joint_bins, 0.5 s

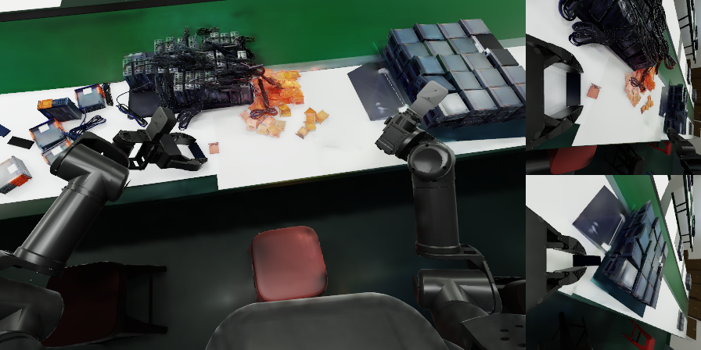R joints -20 -19 -7 -98 -69 46 -80, 536 -457 52, 43 -58 -69, -80 -60 0, 28. L joints -51 43 -54 -80 28 32 -46, 578 146 12, 29 -65 -70, -92 -40 0, 72. Camera 140 24 734, 42 -6 -91, -15 -99 0

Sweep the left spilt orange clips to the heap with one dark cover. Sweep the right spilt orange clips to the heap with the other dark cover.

128 128 128 128 128 128 128 61 120 114 123 147 120 118 117 183
